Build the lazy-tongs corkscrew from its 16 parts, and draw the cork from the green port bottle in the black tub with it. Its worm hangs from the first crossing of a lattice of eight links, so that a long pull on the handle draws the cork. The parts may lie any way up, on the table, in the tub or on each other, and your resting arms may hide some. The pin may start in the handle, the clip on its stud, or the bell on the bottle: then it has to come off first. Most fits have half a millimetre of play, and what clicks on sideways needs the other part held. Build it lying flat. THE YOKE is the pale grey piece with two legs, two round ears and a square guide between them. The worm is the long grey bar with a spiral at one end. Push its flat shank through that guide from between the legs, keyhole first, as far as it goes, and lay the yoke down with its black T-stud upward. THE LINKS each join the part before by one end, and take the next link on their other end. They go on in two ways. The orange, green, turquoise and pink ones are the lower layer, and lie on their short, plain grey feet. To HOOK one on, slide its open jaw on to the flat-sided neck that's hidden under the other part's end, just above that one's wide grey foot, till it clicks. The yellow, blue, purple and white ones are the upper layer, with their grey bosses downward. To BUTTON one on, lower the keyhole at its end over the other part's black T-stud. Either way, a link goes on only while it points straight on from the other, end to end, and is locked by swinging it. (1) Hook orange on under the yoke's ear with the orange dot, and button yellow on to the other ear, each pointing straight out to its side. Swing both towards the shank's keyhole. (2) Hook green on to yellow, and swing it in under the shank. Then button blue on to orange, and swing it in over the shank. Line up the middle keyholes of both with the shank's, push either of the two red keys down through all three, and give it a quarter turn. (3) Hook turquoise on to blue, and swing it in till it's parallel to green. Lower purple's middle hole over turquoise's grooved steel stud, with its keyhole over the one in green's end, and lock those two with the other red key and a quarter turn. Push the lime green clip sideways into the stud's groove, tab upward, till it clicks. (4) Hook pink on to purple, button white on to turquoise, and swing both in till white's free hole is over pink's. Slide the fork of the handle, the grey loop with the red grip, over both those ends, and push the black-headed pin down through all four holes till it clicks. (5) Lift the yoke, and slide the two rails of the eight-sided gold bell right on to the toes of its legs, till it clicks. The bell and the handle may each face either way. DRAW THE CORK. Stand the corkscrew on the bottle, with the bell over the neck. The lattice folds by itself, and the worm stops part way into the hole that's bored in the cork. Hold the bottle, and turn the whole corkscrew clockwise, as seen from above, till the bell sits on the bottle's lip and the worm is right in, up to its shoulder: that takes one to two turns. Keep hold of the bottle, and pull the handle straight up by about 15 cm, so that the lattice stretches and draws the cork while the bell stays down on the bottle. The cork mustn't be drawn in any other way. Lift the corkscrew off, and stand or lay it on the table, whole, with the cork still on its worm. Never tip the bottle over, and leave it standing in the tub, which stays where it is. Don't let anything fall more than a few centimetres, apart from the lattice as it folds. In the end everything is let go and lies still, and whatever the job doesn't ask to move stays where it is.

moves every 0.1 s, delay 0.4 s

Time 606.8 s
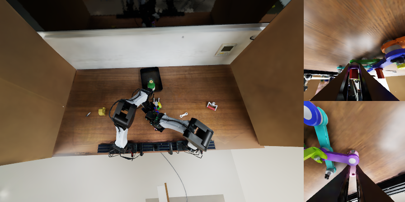C569 R508725281499600496574498433013 L497723306531587462578500563021

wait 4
R500501499500501500490
R499501500500503500490
R499501500500505500490
R499501500500507500490
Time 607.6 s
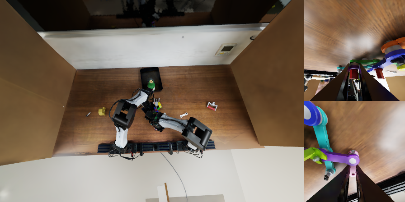C569 R508725281500600495574496433013 L497723306531587462578500562021

R499500500500506501490
R499500500500505501490
R499501500500504501490
R499501500500503500490
R499501499500503500490
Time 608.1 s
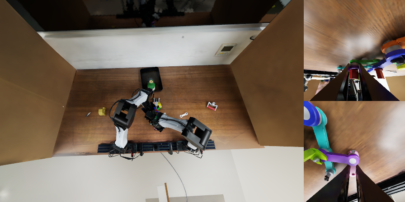C569 R507726281501600495573496432013 L497723306531587462578500562021

R499500499
R500500499
hold
hold
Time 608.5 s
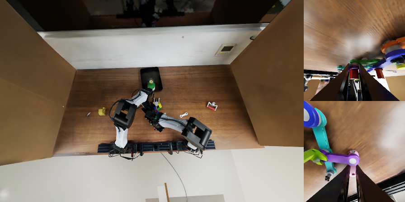C569 R507726281500600495572496430013 L497723306531587462578499562021

hold
hold
hold
R500500500500502500490
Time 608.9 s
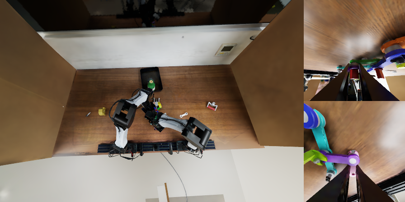C569 R507726281500600495570496429013 L497723306531587462578499562021

R499501501499504500490
R499501500499504500490
R499500500
hold
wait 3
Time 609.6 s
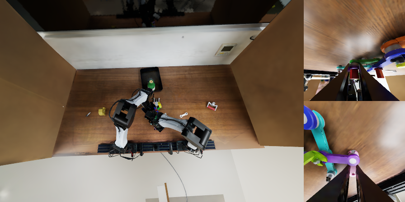C569 R507726281500600495568496427013 L497723306531587462578499562021

R499500500500500501530 L500501500500500500519
R499500500500500501530 L500501500500500500519
R502501498499500499521 L498502501501500502516
R512505491496500495500 L488507506504501507500
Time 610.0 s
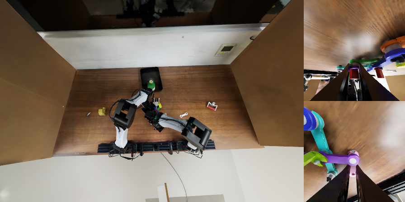C569 R507726281500600495567496426013 L497723306532587462578499562021

R512505491496500496500 L484509507505501509500
R510504492497500496500 L484509507505501509500
R509504494498500497500 L485508506505502509500
R507504495 L487507506504502508500
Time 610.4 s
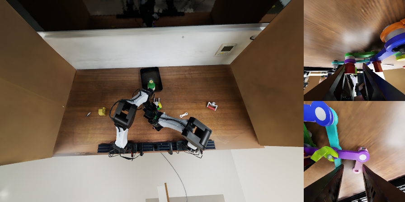C569 R504725284495600498567502426042 L501721304539582458577496563039

R506504496 L490506505504501506500
R505503497 L493504504503501504500
R504502497 L495502502502501503500
R503501498 L497501502
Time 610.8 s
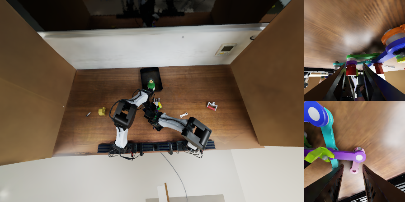C569 R505725283497600496567499426042 L500721305536584459578497563039

R501501499
hold
hold
hold
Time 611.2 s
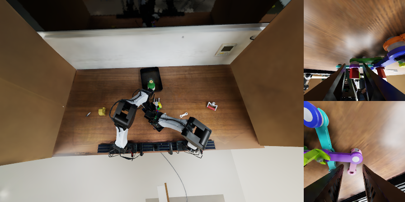C569 R506726282498600496567498426042 L498723305531587461579500562039

R500500499502500500488
R501501498504501500488
R502501499505502500486
R500498501506502500491
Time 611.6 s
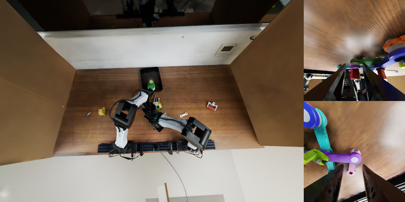C569 R506726282499600495567498426042 L497723305531587461579500562039

R499497501505501500474
R499497501504501500477
R499497501503501501487
R500497501503501501488
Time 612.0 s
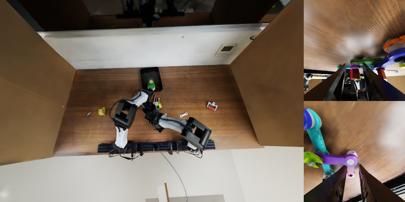C569 R507727281500600496567497426025 L497723305531587461579500562039

R499497501502501501488
R498497502
R497497502
R497497502
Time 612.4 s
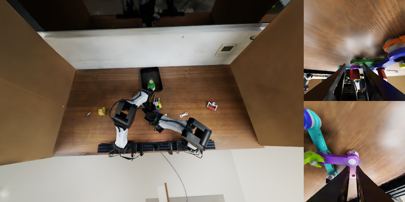C569 R508727281501600498566498425014 L497723305531587461579500562039

R497497502
R498498502
R498498502
R498499501
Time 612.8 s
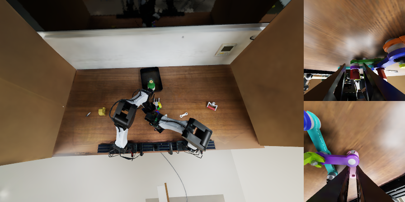C569 R508727281501600499566498425014 L497723305531587461579500562039

R498499501
R498499501
R498499501
R498499501
hold
R499499501
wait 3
R499499501501499500514
R499500501500499500512
R499500501500500500509
hold
hold
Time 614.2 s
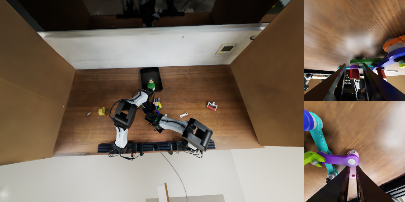C569 R508726281500600499566499425015 L497723305531587461579500562039

hold
R499500500500500500475
R499500500500500500475
R499500500500500500488
R500500500500500500488
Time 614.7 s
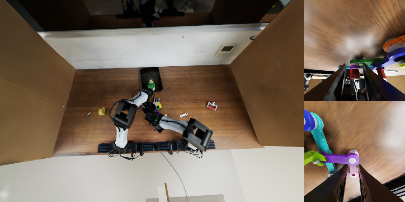C569 R508726281500600500566500425025 L497723305531587461579500562039

R500500500500500500488
hold
R500500499500497500490
R500500499500494500490
R501500498500492500490
R502500498500490500490
R502500498500492500490
R502501498500494500490
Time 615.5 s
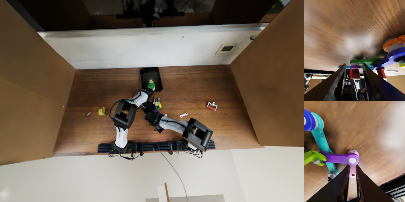C569 R508726281500600500566500425014 L497723305531587461579500562039

R502501498500497500490
R502500498
R502500498
R502501498
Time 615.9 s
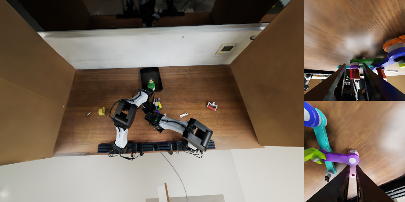C569 R507726281500600500571500430014 L497723305531587461579500562039

R502500498
R502501498
R503501498
R503502498
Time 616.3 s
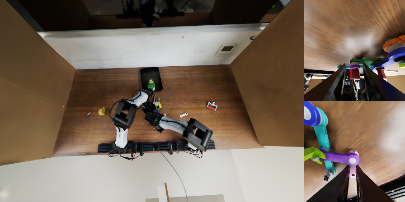C569 R507726281500600500572500431014 L497723305531587461579500562039

R504502498
R503502498
R503501498
R502501499
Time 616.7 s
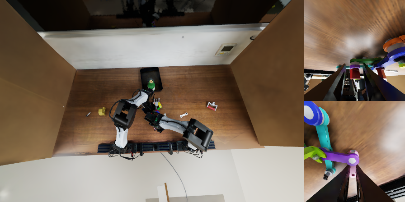C569 R507726281499600500573501431014 L497723305531587461579500562039

R502501499
hold
hold
hold
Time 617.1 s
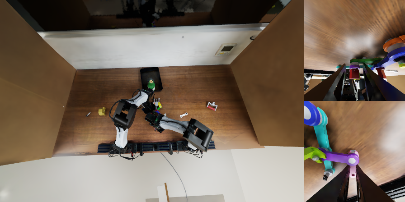C569 R508726281499600500573500431014 L497723305531587461579500562039

hold
R500500500500500500514
R500500500500500500513
R500500500500500500510
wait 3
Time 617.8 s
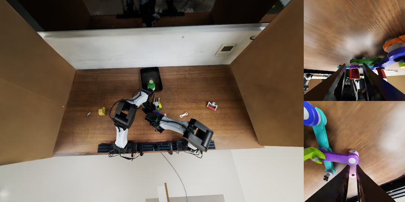C569 R508726281500600500573500431020 L497723305531587461579500562039

R500497500 L498497502
R500495500 L497495504500499500500
R499490500 L496492505
R499487500 L494490503
R498484501 L494487503
R494481503 L494485505
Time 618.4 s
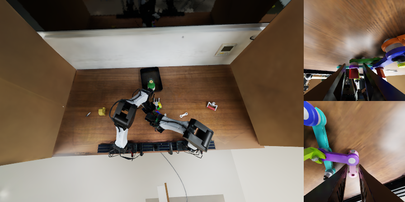C569 R508726281499600500573500431025 L498722306531587462578499562039

R492475505 L494484506
R490471506502500503500 L494483506
R489468506502500503500 L496488504
R489468506502500503500 L498492502
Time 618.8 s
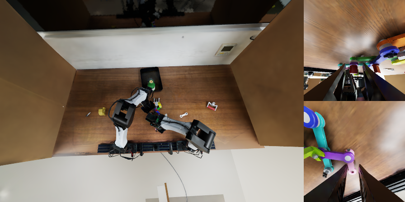C569 R510723279501600499573498431025 L496720308532587461578500563039

R500477512504504500500 L499494499
R511485518506508497500 L498495498
R524492524508513492500 L498495498
R532494529509517490500 L498495498
